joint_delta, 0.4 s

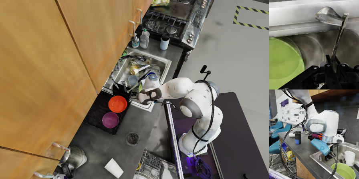R joints -65 12 10 -142 19 156 -38, 390 292 112, -5 15 -99, -82 56 12, 8. Camera -182 421 1445, 45 -4 -89, -10 -99 0

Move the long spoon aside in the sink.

R500495499496501498496493
